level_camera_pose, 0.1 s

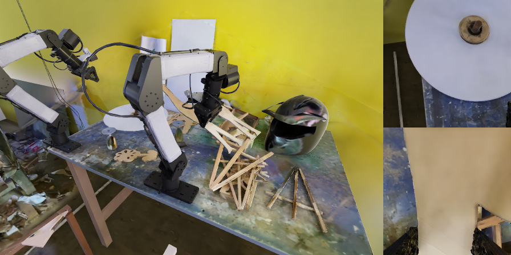R 55 350 643, -10 97 22, 66 -10 74, 41. L -515 266 964, 33 82 47, 82 0 -57, 92. Camera 535, 0 50 87, 100 0 0
R514587411490597522566490574041 L371566491533582547582500443092

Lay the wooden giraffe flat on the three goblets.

R509590412492599512559495581000 L371566491533582547582500443093
